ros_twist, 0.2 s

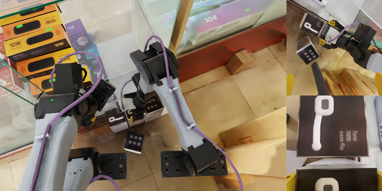R 253 59 216, -18 54 -82, 95 32 0, 81. L 193 133 545, 33 -22 -92, 71 -58 39, 93. Camera 2 16 1156, 33 -3 -94, -4 -100 2

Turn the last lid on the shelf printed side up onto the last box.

right_twist: {linear: {x: 0.003, y: 0.004, z: -0.007}, angular: {x: 0.00, y: 0.00, z: 0.00}}
right_gripper: {position: 0.062}
left_twist: {linear: {x: 0.000, y: 0.000, z: 0.000}, angular: {x: 0.00, y: 0.00, z: 0.00}}
left_gripper: {position: 0.093}
